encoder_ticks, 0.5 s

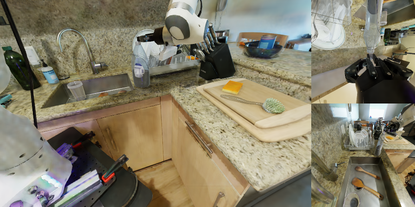R joints -25 27 9 -101 72 82 -130, 612 90 437, -1 100 -9, -100 -1 0, 20. Camera 53 -431 516, 65 53 -55, 59 -80 -7
1764,2357,2148,903,2871,2978,563,20

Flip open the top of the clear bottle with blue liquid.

1765,2347,2146,894,2868,2986,566,44
